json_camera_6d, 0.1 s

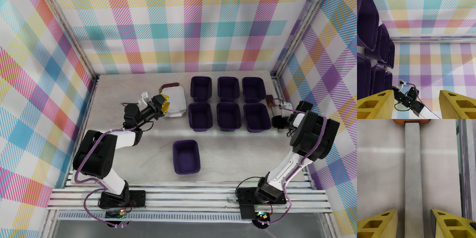R 534 13 1063, 1 -4 100, 100 -5 -1, 32. L -52 -82 912, 77 -56 31, -3 -52 -85, 41. Camera 947, -4 -52 -85
{"right": {"position": [0.534, 0.013, 1.063], "rotation": [-0.051, -0.998, -0.037, 0.999, -0.051, -0.013], "gripper": 0.032}, "left": {"position": [-0.052, -0.082, 0.912], "rotation": [-0.638, -0.646, 0.419, -0.035, -0.519, -0.854], "gripper": 0.041}}

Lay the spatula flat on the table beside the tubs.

{"right": {"position": [0.531, 0.005, 1.047], "rotation": [-0.052, -0.998, -0.022, 0.999, -0.052, -0.001], "gripper": 0.033}, "left": {"position": [-0.052, -0.082, 0.912], "rotation": [-0.638, -0.646, 0.419, -0.034, -0.519, -0.854], "gripper": 0.042}}
